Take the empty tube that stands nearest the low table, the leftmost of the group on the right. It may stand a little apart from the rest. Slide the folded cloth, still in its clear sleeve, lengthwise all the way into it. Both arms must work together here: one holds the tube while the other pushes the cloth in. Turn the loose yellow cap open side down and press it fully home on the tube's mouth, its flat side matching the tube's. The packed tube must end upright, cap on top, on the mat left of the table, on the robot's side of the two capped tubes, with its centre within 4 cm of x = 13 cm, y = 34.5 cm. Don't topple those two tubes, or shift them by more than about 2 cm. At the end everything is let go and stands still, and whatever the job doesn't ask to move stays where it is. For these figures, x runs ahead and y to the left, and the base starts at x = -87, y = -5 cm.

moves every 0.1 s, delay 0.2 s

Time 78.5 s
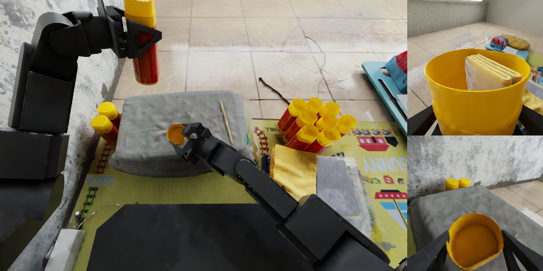C560 R480621322421520558553474581064e577606245 L472563353581527552557485419064e408586265

R514474510516495498500 L512502488491503497500
R513477509512496499500 L511501489495503498500
R515478511512497498500 L511502489494503497500
R514474509516495498500 L511502488491503496500
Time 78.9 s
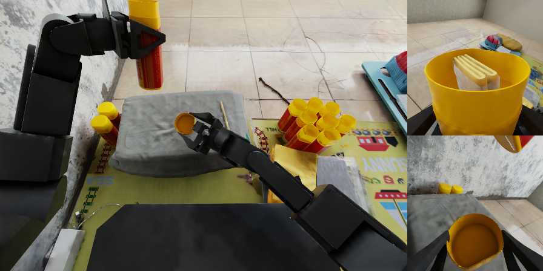C560 R488614328419512558548457576064e586602251 L475563350583529547555474421064e409587264

R513479509512496498500 L510502490494502498500
R515479511513496498500 L512502488494502498500
R514475509516495498500 L513504486491503497500
R513483509511497497500 L512502487494503497500
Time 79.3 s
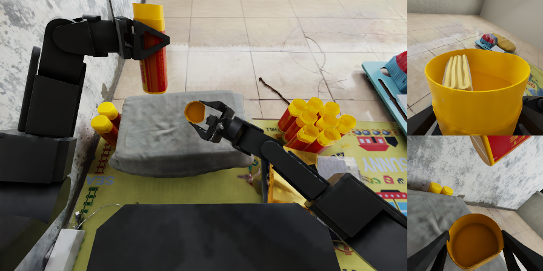C560 R493608331416504555543444571064e592598254 L477564348584531544553464423064e410588264

R514480510512497498500 L514505486494503497500
R514475509516495498500 L516508482492503497500
R513482509512497498500 L515507484494503498500
R515482512512497497500 L517508482494503497500
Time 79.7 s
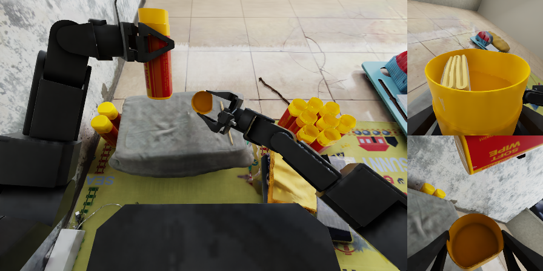C560 R500600335413497550537430560064e597593258 L481567345586532539550453427064e412590263

R516480510515495497500 L518511480492503496500
R515485511511498497500 L516510481494503497500e501505491
R515486512512498497500 L518512480493503497500e501505491
R514482510516495497500 L518513478491503498500
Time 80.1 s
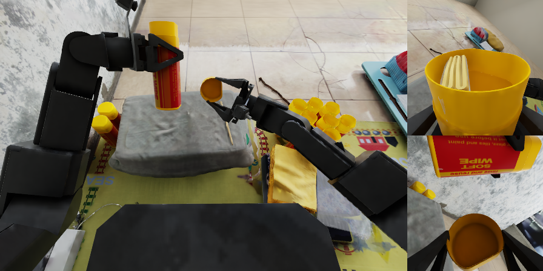C560 R507592340411492545532419548064e602588262 L487572339589532534546444431064e414593260

R515482512518496496500 L520515475490503497500
R512484509519496495500 L524517473490504495500
R500493500517495496500 L526515473490505495500
R495496497517495496500 L524514474490504495500
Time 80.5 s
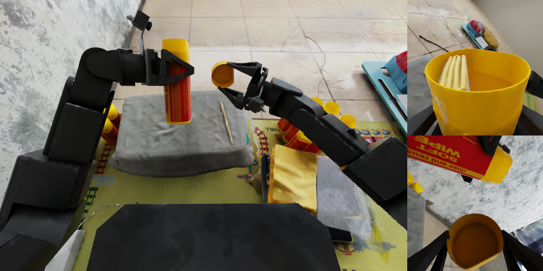C560 R513584343407484534525406524064e605583266 L494579332591532527542432440064e417597256

R492497495517494496500 L522513475490503495500
R489495495517494497500 L523515473489504495500e508508486
R489495496517495497500 L524514474490504496500e508507487
R486495495517494498500 L522515475490503497500
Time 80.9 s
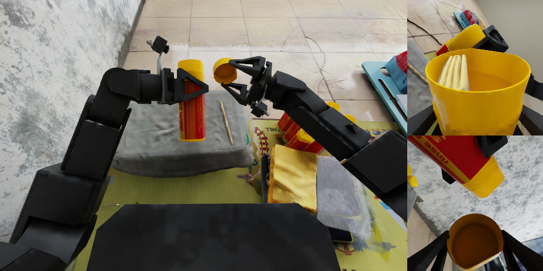C560 R513583342405483524518402502064e605582269 L501585325593530520536422449064e421600251

R487496496509495499500 L515506482494502496500
R487496497510496499500 L513504483495503496500
R488494494516495498500 L512505485495502497500
R488496497509496499500 L511503487496502498500
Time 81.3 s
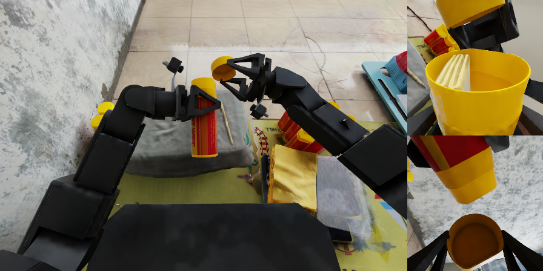C560 R512581340403483515514403482064e604581271 L507590319595529515532416457064e424603248

R487496496508496499500 L510503488497502498500
R486496492513495498500 L506500491498501498500
R483497491511495499500 L505499493
R483498491506496500500 L504499493
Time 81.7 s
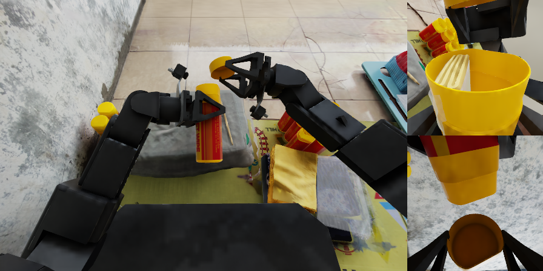C560 R510580339401485508512407466064e602581273 L509592317595528513531414460064e425603246

R485500491503497500500 L503497494
R486500491502498501500 L503497495
R485499490 L503497495
R484501489 L503497494
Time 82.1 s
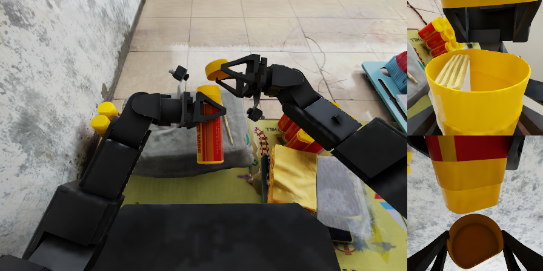C560 R508580338401486505511409461064e601581274 L510593316595528513531413461064e426604246

R485499489500497501500 L503498495
R486499489500497501500 L502498497
R486499489 L501498499
R488500490
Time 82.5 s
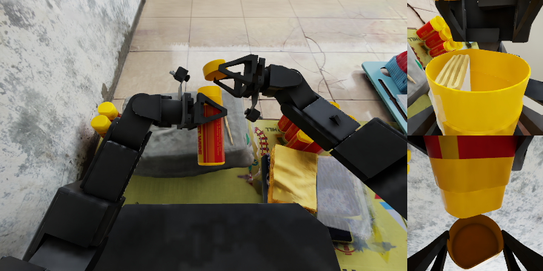C560 R507580337401486505511409460064e601581274 L511592315596527512530413461064e426604245

R489500491
R490501492
R490501492
R490501492
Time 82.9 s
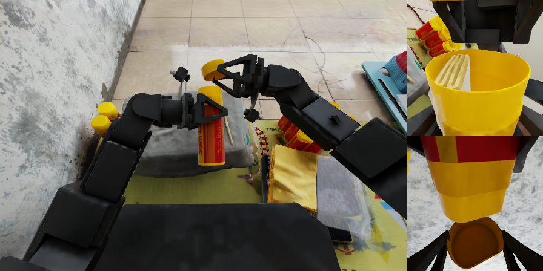C560 R506580336401486504511409459064e600581274 L511592315596527512529413461064e426604245

R490501492
R491501493
R495501495
R498501498
hold
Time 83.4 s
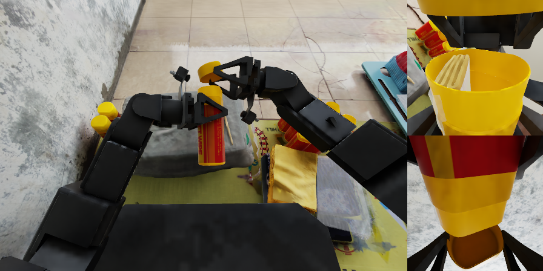C560 R504580335401485503513409460064e599582274 L511592315596527512529413461064e426604245

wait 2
R499500499
R498501497500501501500
R496503494
R494505491499501502500
R495504490
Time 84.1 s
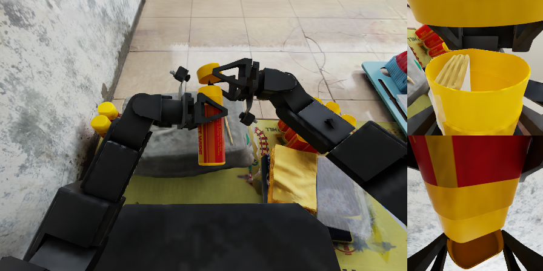C560 R503581333401484504513409460064e599583273 L511592315596527512529413461064e426604245

R496503490499501501500
R499502492
R501501492
R503502495
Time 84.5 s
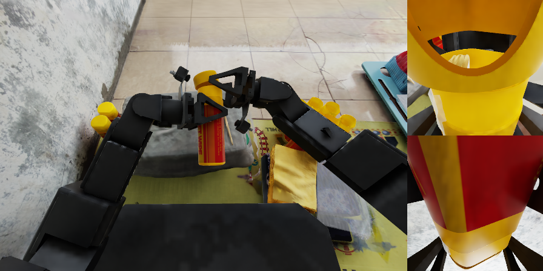C560 R501583330402482505514409461064e599585271 L511592315596527512529413461064e426604245

R504502496
R506501499
R507501500
R509501501
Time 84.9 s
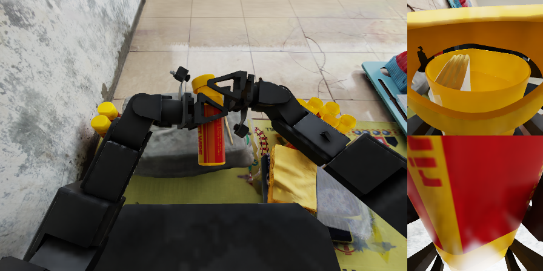C560 R500583328402482505515409461064e599586269 L511592315596527512529413461064e426604245

R511502502
R512502502
R512502502
R510502501500503500500
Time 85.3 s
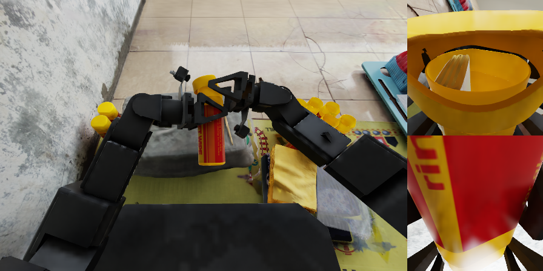C560 R501583328402482505515409461064e599586269 L511592315596527512529413461064e426604245

R509503500499504501500
R508503498499504501500
R507503497500504500500
R505503496500504500500
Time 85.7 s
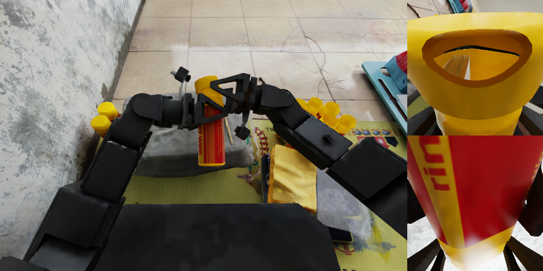C560 R502584328403480509516409461064e600587267 L511592314596527511529413461064e426604245

R505503495499504501500
R504503495
R503503495500501499500
R502501496 L499499502
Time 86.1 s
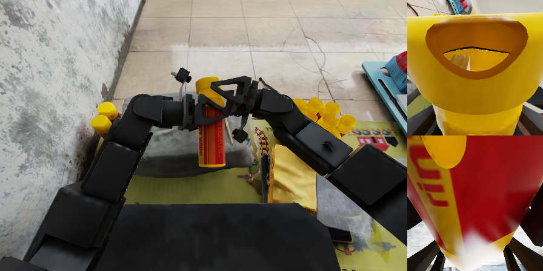C560 R502584327404477515515409461064e600588265 L511593314596527511529412461064e426604245

R503501496 L499499502
R503501496 L499499502
R504502496 L499499502
R504502496 L499499502
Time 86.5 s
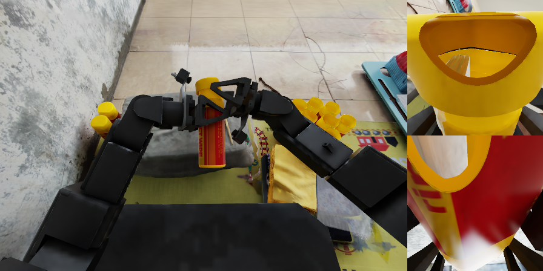C560 R502584327404478515515409461064e600589264 L511593314596527511529412461064e426604245

R503502497 L498499502
R503502497 L498500502
R502502497 L498500502
R502502497 L498500502
R502503498 L498500502
R502503498 L498500502
R502503498 L498500502
R502503498 L498500502
R502503498 L498500502
R502503498 L498500502
R502502499 L498500502
R501502500500499499500 L498500502
R501500502500497498500 L498500502
R500499505500495497500 L498500502
R499497508501494497500 L498499503
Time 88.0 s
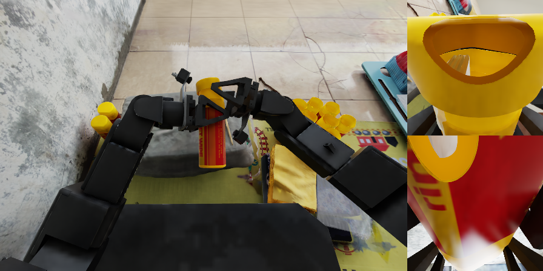C560 R502584327403479513515409461064e601588265 L511593313596527510529412461064e426604245

R499497509501495497500 L498499503
R500498509500497498500 L498499503
R500498508 L498499502
R502498507 L498499502
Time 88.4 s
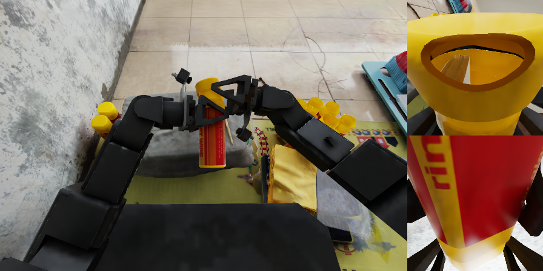C560 R502584327402482506515409461064e600587267 L511592314596527511529412461064e426604245

R503498506
R503498506
R503498507 L501501498
R503498507 L501502497
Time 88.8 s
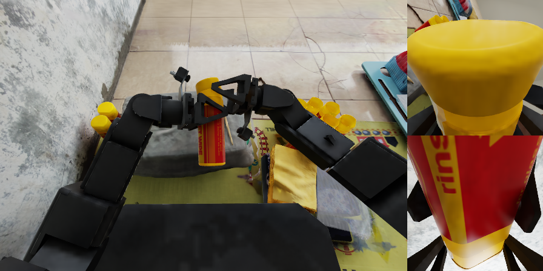C560 R503584327402482505515409462064e600586268 L511592315596527512529412461064e426604245

R503498507 L501501497
R503498507 L502501497
R503498507 L501501498
R503498507 L501501498
R503498506 L501501498
R503498506
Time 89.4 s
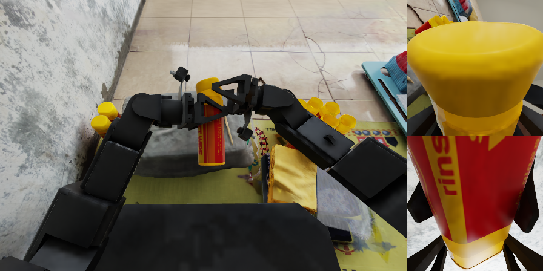C560 R503584327402482505515409462064e600586268 L511592315596527512529412461064e426604245

R503498504
R502499503
R502499502
R501499501
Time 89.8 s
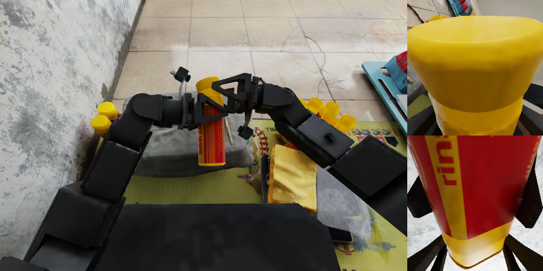C560 R503584328402482505515409461064e601586268 L511592314596527511529412461064e426604245

R501499501
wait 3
R501500500
R502500500
R502500499500502501500
R502501498
R501502495500502501500
R500500495500503501500
R498502490500501501500
R493503485500500502500
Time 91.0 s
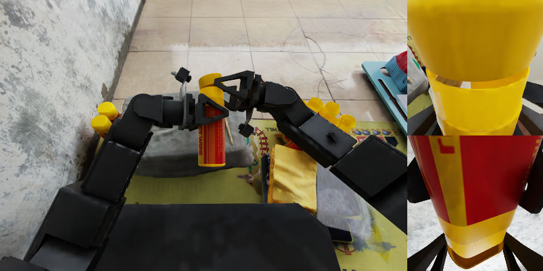C560 R505583331402482511512409460064e602585268 L511592314596527511529412461064e426604245

R492502485500500503500
R492501486499500503500
R491500486
R490500486500499502500
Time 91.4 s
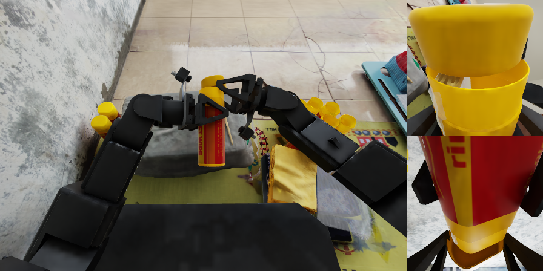C560 R505585329403480515512409461064e602586265 L511592314596527511529412461064e426604245

R490500487
R491500487
R491500488
R491501488
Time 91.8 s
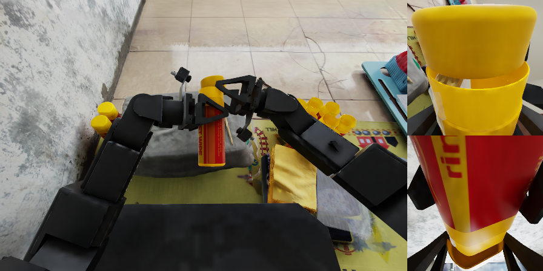C560 R505584329404480517512409460064e602587264 L511592314596527511529412461064e426604245

R491501488
R491501488
R493501490
R494500492
R494500494 L500499502
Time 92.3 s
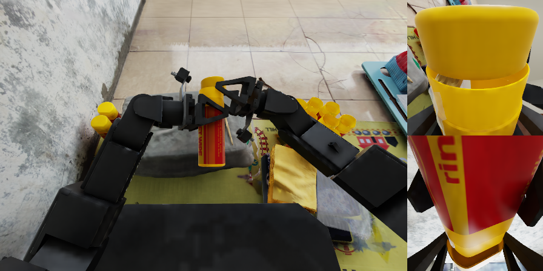C560 R505585328404479517513409461064e602587264 L511593314596527511529412462064e426604245

R494499494 L500499502
R495500495 L499499502
R495500495 L499499502
R495500495 L500499502
R496500495 L500499502
R495500495 L500499502
R496500496 L499499502
R496500496 L500499502
R496500496 L500499502
R496500496 L500499502
R496500496 L499499502
R496499496 L499499502
R496499497 L500499502
R496498499 L500499502
R496497502 L500499502
R496495506500498500500 L499499502
R496493509500497500500 L499499502
R496492511501497499500 L500499502
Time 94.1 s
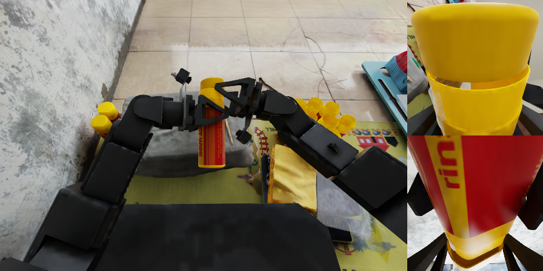C560 R505585327403479516513409461064e602588264 L511592314596527511529412461064e426604245

R496495511501497498500 L500499502
R499493515501497498500
R498494514501497498500 L501502498
R497494513501497498500 L502502498
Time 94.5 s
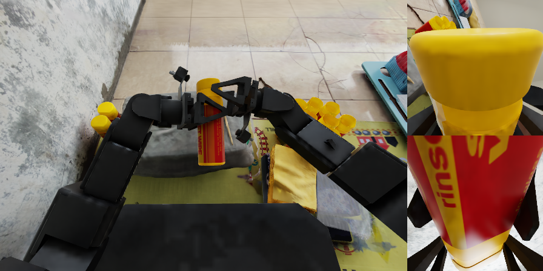C560 R502584326402481507515409462064e600587267 L510592315596526513529412461064e426604245

R498495511501497498500 L502501497
R502496511501498498500 L502501498
R505497511500499498500
R505497511500500498500
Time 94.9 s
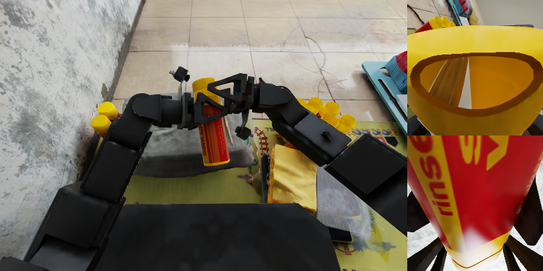C560 R500584326401484499515409461064e599585270 L511592315596526512529412461063e426604245

R507497512
R509497512
R510498512
R511497512
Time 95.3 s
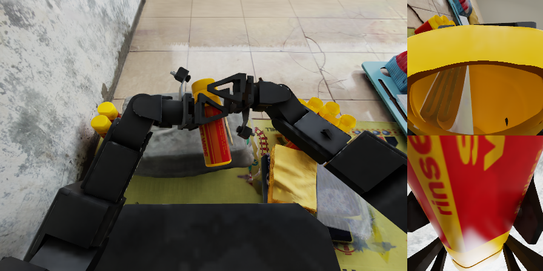C560 R500584325401485497515409462064e599585271 L511592315596527512529412461063e426604245

R510497512
R510498513
R510498512
R510498513
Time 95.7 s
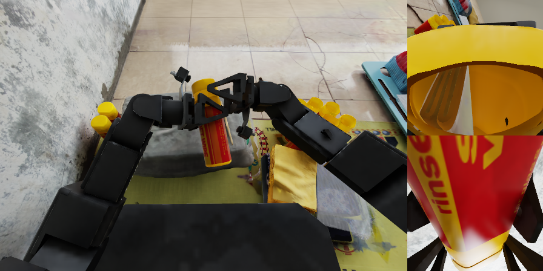C560 R500584325401485496516409462064e599584271 L511592314596527511529412461063e426604245

R510498513
R510498513
R509497512
R507497509
R505499506
R504499505
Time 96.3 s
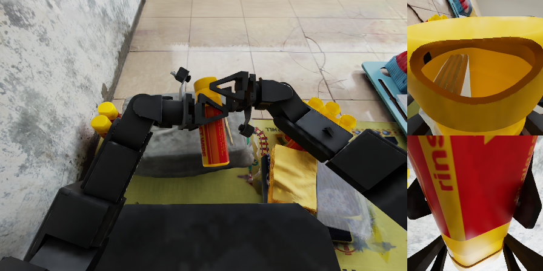C560 R501584327401485497515409462064e600584271 L511592314596527511529412461063e426604245

R504499504
R503500503
R501500502
hold
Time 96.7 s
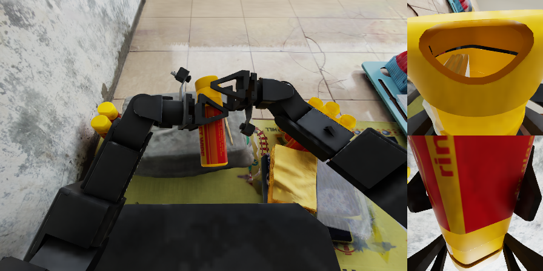C560 R502584328401486498514409462064e600583272 L511592314596527511529412461063e426604245

hold
hold
R499499498
hold
R499499498
hold
R499499498
R499499498
hold
L499499500500500500490
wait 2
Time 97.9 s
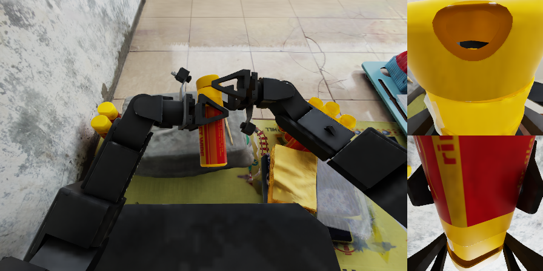C560 R503584328401486499514409462064e600583272 L511592314596527511529412461063e426604245

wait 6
R500499501
R500498501
R499498503
R499498505
R497496506500499500500
R496494506
R493494505
R492495503501499501500 L502500499
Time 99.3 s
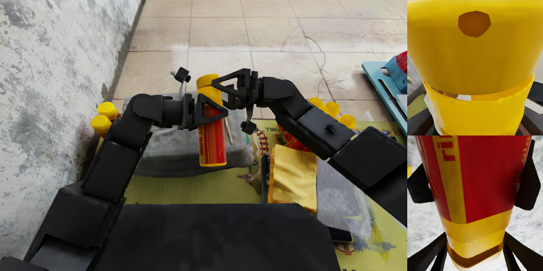C560 R503583330401487498513408462064e600583272 L511592315596527512529412461063e426604245

R491495501 L502500499
R490495502 L502501498
R491495500
R492496500
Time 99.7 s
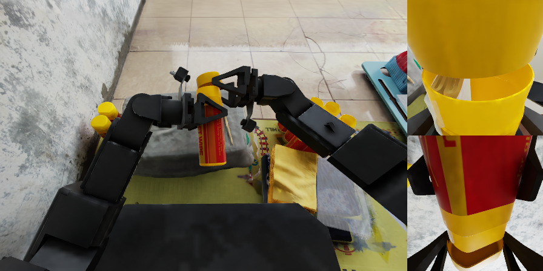C560 R503583330401487499513409462064e600583273 L511592315596527512529412461063e426604245

R493496500
R493496500
R493496500
R494497500
R497499500
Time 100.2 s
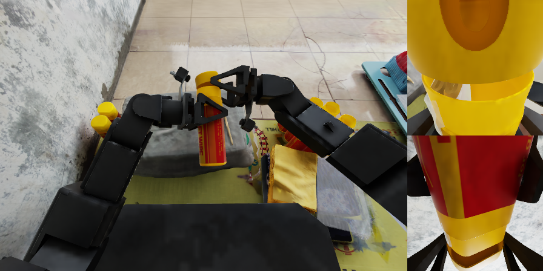C560 R501582330401486498514409461064e599583273 L511592315596527512529412461063e426604245

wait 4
R499499500500499499500
R500500499
R500500498501498500500
R501502496500497499500
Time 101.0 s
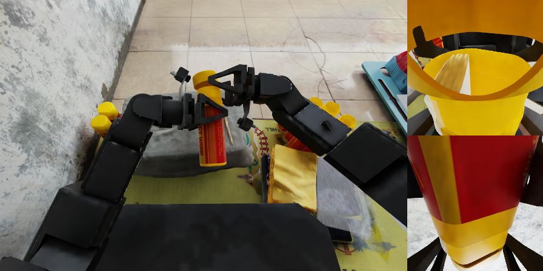C560 R501582330401486497514409461064e599583274 L511592315596527511529412461063e426604245

R500503496500496499500
R500501496501496499500
R502500499
R502499498500498500500
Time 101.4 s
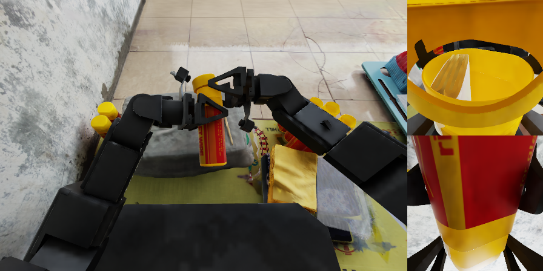C560 R501583328401488492514409460064e598582275 L511592315596527511529412461063e426604245

R504500498
R505500501
R506500501
R507500501
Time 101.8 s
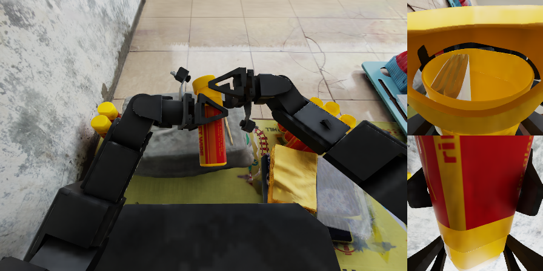C560 R501584327401488490515409461064e598582275 L511592315596527511529412461063e426604245

R506500501
R505500501
R505500502
R505500502
R505501501
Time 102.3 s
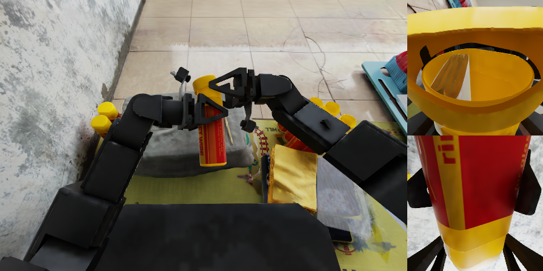C560 R501583327401488489516409461064e598582275 L511592315596527511529412461063e426604245

R504500501
R503500501
hold
hold
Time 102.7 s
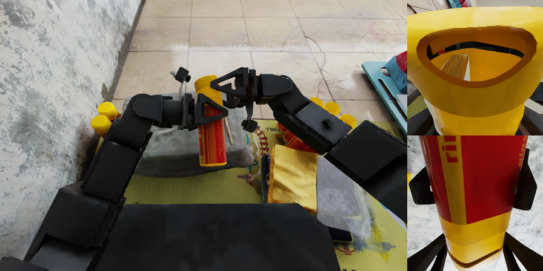C560 R502584328401488490515409461064e599582275 L511592315596527511529412461063e426604245

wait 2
R501500499499500501500
hold
R500500498499501502500
R500501497
R500500497
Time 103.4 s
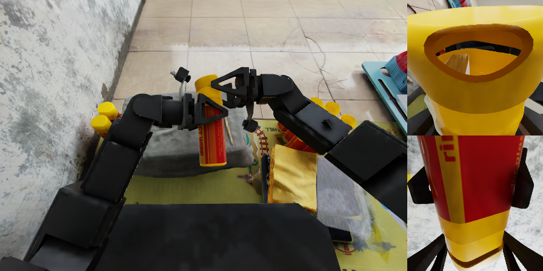C560 R502583328401487490516409461064e599582275 L511592314596527511529413461063e426604245

R500500498500502500500
R500501498500504499500
R500503495
R500502493500501500500
